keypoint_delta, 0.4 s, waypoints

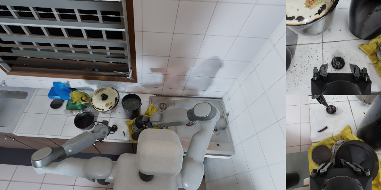R -20 1284 512, -39 91 14, 19 -7 98, 15. L -262 1286 523, 8 87 49, 99 0 -15, 66. Camera 1351, 0 83 55, 100 0 0

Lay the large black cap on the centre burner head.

R653489524504499516498501486 L500500500504500499496500501
